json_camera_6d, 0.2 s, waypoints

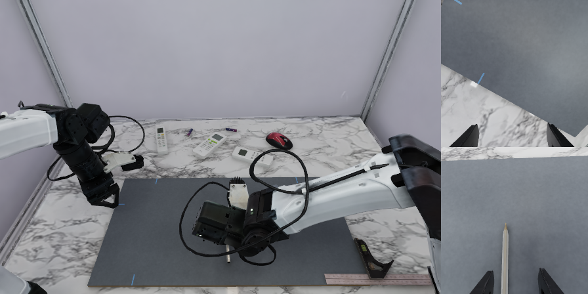R 33 183 684, -9 9 99, 100 2 9, 41. L -274 118 690, 16 69 71, 54 54 -64, 61. Camera 656, -1 -76 -65
{"right": {"position": [0.033, 0.183, 0.684], "rotation": [0.008, -0.995, 0.095, 0.996, 0.016, 0.085], "gripper": 0.041}, "left": {"position": [-0.274, 0.118, 0.690], "rotation": [0.825, -0.485, 0.290, 0.544, 0.540, -0.642], "gripper": 0.061}}

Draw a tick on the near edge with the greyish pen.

{"right": {"position": [0.029, 0.177, 0.698], "rotation": [-0.028, -0.998, -0.052, 0.999, -0.029, 0.022], "gripper": 0.040}, "left": {"position": [-0.274, 0.119, 0.690], "rotation": [0.825, -0.485, 0.290, 0.544, 0.540, -0.642], "gripper": 0.062}}
